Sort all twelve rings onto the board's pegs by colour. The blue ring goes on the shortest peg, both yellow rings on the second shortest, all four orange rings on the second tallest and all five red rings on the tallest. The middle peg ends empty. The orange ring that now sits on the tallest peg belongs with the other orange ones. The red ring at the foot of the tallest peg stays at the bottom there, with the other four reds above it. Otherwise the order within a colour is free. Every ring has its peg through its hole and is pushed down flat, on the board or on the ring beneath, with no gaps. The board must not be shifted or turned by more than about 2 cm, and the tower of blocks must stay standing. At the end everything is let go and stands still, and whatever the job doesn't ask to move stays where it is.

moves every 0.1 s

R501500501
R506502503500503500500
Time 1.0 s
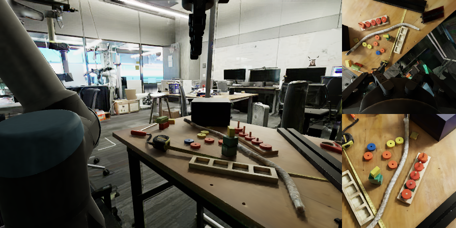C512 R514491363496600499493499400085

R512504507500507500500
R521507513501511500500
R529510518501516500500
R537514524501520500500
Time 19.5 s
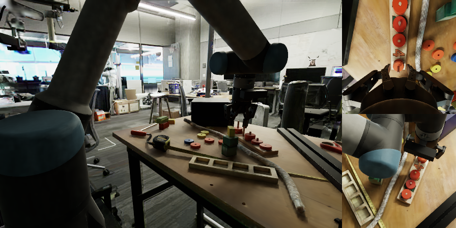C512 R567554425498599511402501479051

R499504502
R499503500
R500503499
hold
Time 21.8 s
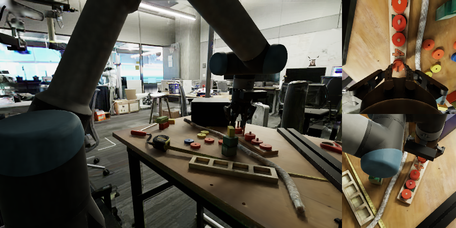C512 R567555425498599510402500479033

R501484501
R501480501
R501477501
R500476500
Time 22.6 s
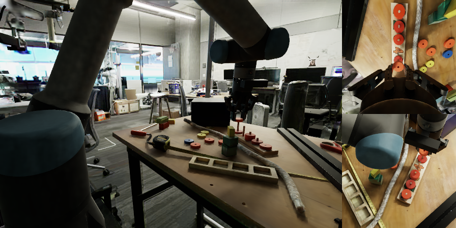C512 R567544425498599510402500479033

R500487500
R500492500
R500496500
hold
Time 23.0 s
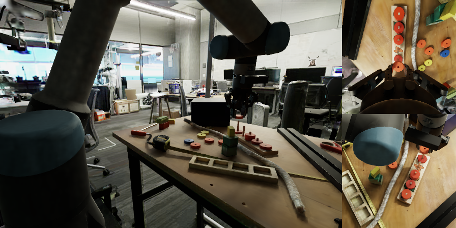C512 R567542425498599510402500479033

hold
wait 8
R502503490
R505506472
R507507462
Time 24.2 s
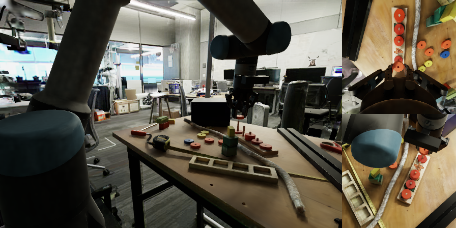C512 R568542423498599510402500479033

R506505467
R504503476
R502501486
R500499493
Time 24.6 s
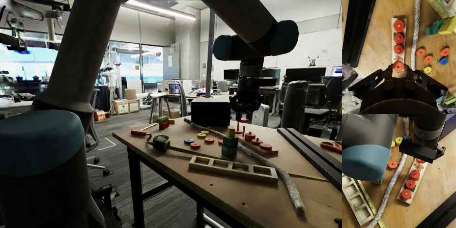C512 R569544416498599510402500479033

R500499497
R499498501
R499499502
R499499503
R499499503
R499500503
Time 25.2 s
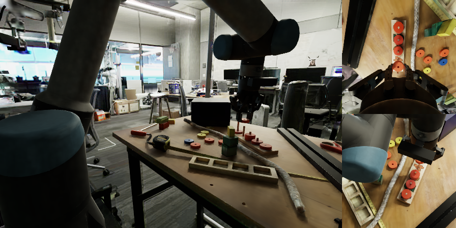C512 R569543415498599510402500479033

R500500502
hold
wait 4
R500503499
R500505498
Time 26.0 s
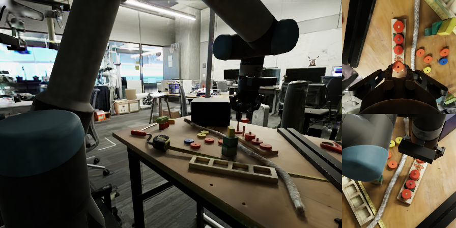C512 R569543416498599511402500479033

R500506498
R500506498
R500506498
R500507498
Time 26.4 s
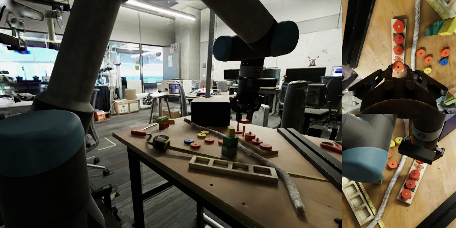C512 R569544415498599510402500479033

R500507498
R500506498
R500506498
R500505499
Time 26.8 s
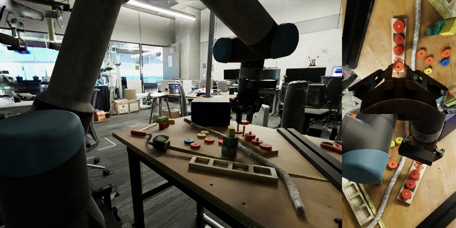C512 R569545415498599510402500479033

R500505499
R500505499
R499505499
R499505498
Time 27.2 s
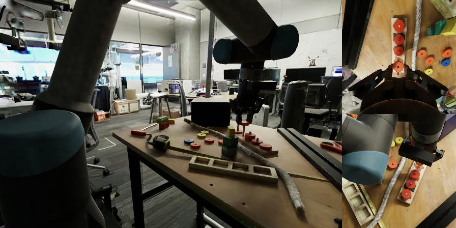C512 R569546415498599511402500479033

R499505498
R499504499
R499504499
R500504499
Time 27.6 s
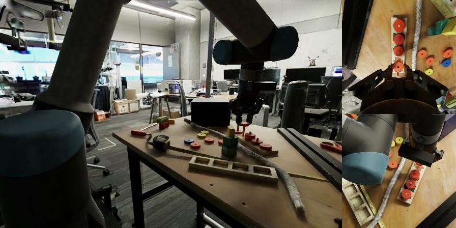C512 R569547415498599511402500479033

R500504499
R500504499
R500504499
R500503499
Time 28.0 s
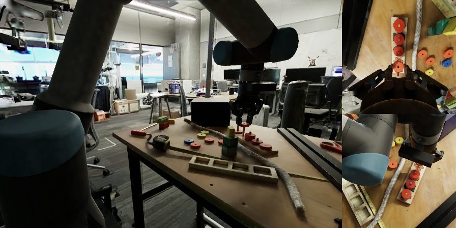C512 R569548415498599510402500479033

R500503499
R500503499
R500503499
R500502499
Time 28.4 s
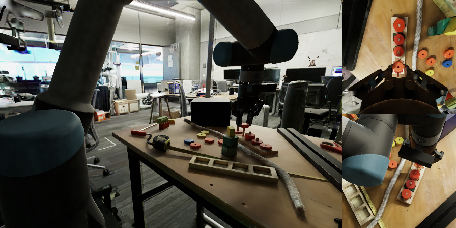C512 R569548415498599510402500479033

R500502499
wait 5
R500506500
R500512500
R500517500
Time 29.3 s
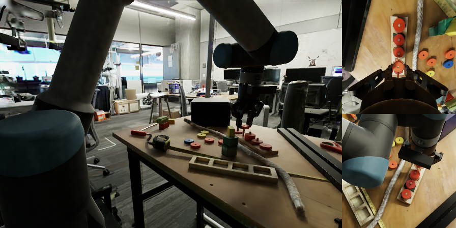C512 R569550415498599510402500479033

R500521500
R500519500
R500516500
R500514500
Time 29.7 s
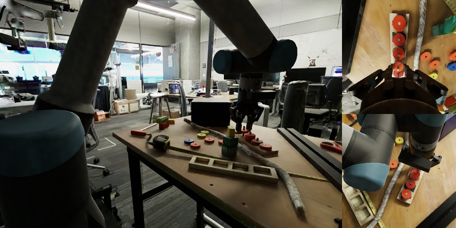C512 R569555415498599510402500479033

R500511500
R500509500
R500506501
R500505501
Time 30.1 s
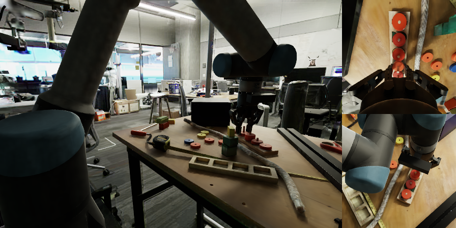C512 R569557415498599510402500479033

R500503501500500500514
R500502500500500500512
R500501500500500500512
R500500500500500500512
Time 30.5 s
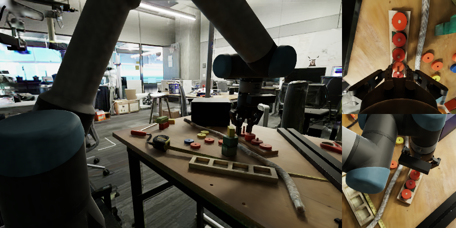C512 R569557415498599510402500479039

R500500500500500500512
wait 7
R500498499
R500496498
R501495494
R502494491
R502493489
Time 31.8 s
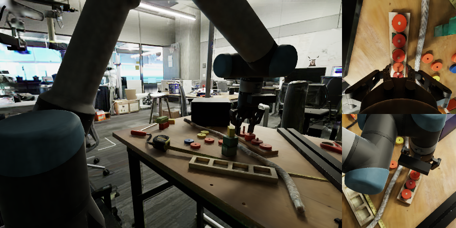C512 R570557414498599510402500479045

R502493488
R502493488
R502493489
R502494489
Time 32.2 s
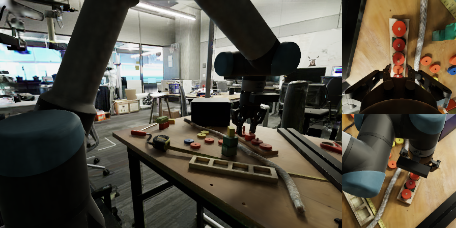C512 R570556411498599510402500479045

R502494490
R502494491
R501495492
R501495493
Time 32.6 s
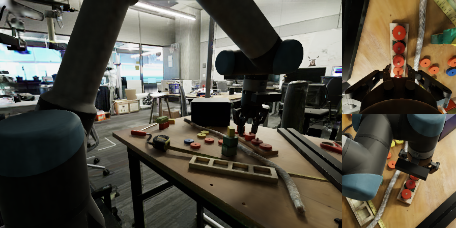C512 R571555409498599510402500479045

R501495494
R501495495
R501496496
R500497496
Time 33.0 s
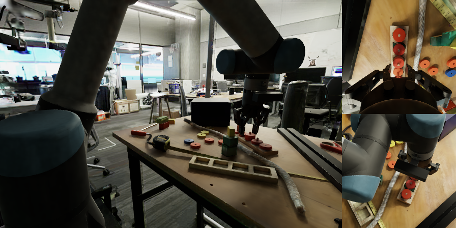C512 R571555408498599510402500479045

R500498496
R500498496
R501499496
R501499496
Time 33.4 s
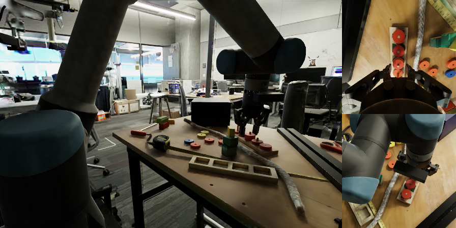C512 R571555407497599510402499479045

R501499496
R501498496
R501498496
R501498497
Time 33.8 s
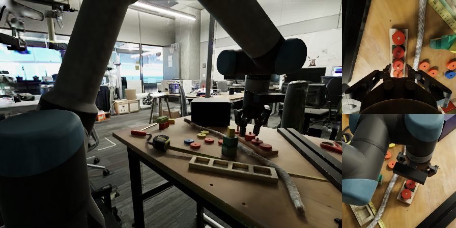C512 R571556406497599510402499479045

R501498497
R501498498
R501498498
R501497499
R501497500
R501497500
R501497500
R500497500
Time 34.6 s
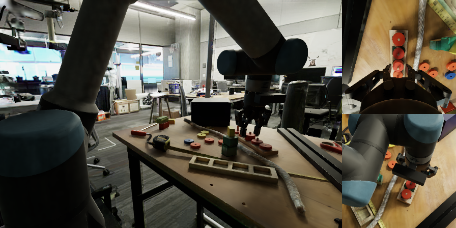C512 R571556405497599510402500479045

R500497500
hold
hold
hold
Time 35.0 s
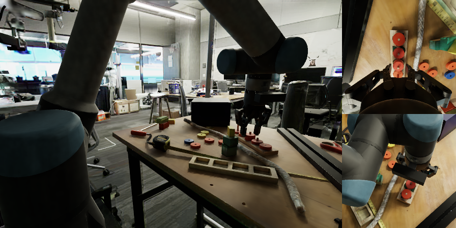C512 R571555405498599511402500479045

hold
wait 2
R500501500500500500460
R500501500500500500460
R500501500500500500460
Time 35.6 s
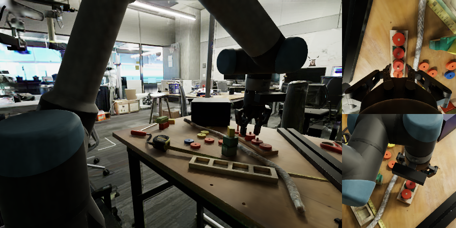C512 R571555405498599511402500479040

hold
R500501500500500500466
R500501500500500500467
R500501500500500500467
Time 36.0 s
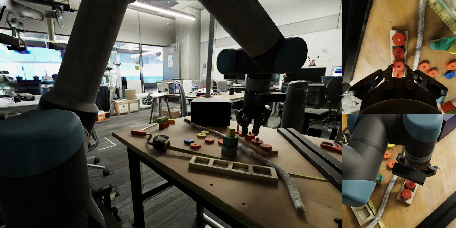C512 R571555405498599511402500479033

R500501500500500500467
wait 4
R500498500
R500496500
R500490500
R500484500
R500478500
R501474500
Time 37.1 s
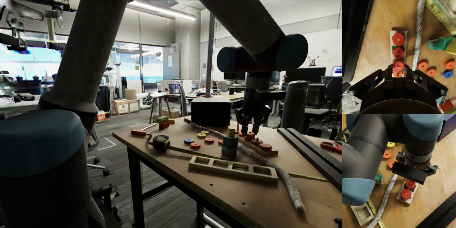C512 R571553405497599510402500479033

R501472501
R502477501
R502482501
R502487501
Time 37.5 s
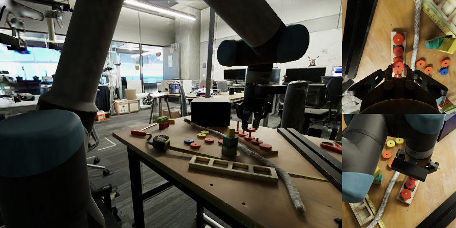C512 R571549405497599510402499479033

R502490501
R502493501
R501495501
R501498500
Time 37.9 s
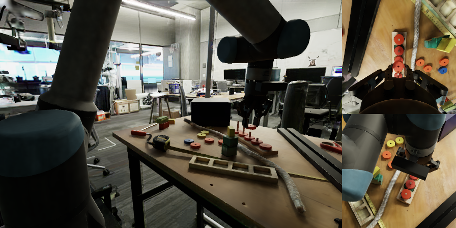C512 R571546405498599511402500479033

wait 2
R499502500
R499502500
R499502500
R499502500
R499502500
R499502500
R499502500
R496494521
R487480560
